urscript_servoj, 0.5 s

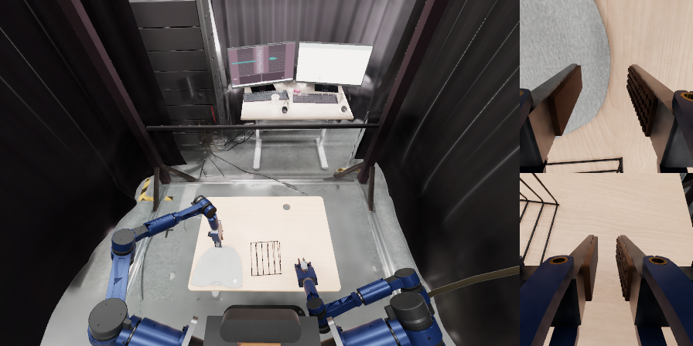R joints 128 -68 118 -13 -96 -77, 362 -193 125, 75 0 -66, 10 -99 11, 15. L joints 13 62 -61 85 -66 48, 497 243 60, 1 0 -100, 100 -4 1, 37. Camera -90 -15 1304, 67 2 -75, 1 -100 -2
servoj([2.2426, -1.1851, 2.0646, -0.2183, -1.6703, -1.3523]) # right
rq_move(203) # right
servoj([0.2268, 1.0756, -1.0588, 1.4799, -1.1573, 0.8451]) # left
rq_move(129) # left

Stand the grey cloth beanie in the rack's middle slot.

rq_move(199) # right
servoj([0.2478, 1.1009, -1.0316, 1.4908, -1.1407, 0.8448]) # left
rq_move(125) # left
